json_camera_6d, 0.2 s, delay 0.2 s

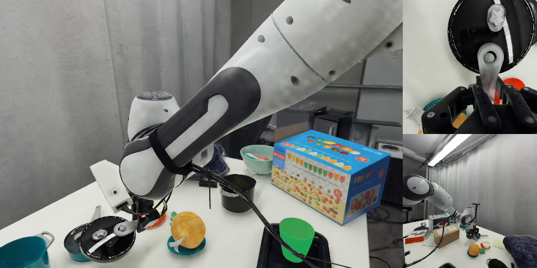R -157 225 619, -21 87 45, -59 -48 65, 27. Camera 479, -2 -95 -32
{"arm": {"position": [-0.157, 0.225, 0.619], "rotation": [-0.779, 0.134, -0.612, -0.592, -0.479, 0.648], "gripper": 0.027}}

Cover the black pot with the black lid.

{"arm": {"position": [-0.056, 0.142, 0.631], "rotation": [-0.906, 0.086, -0.414, -0.410, -0.413, 0.813], "gripper": 0.000}}
